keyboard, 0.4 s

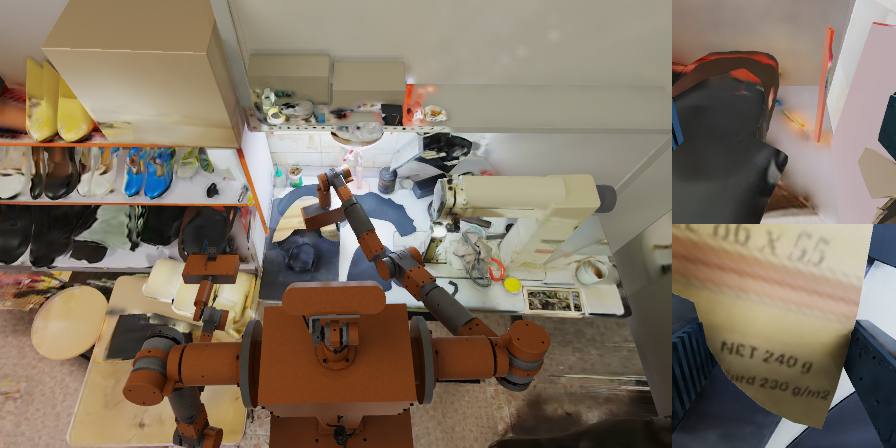R -44 1257 690, 3 100 -1, 94 -2 34, 59. L -410 1228 624, -1 35 94, 100 2 0, 88. Camera 1323, -1 87 49, 100 1 0

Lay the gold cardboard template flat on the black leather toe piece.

R> d17 r40 s5 x7
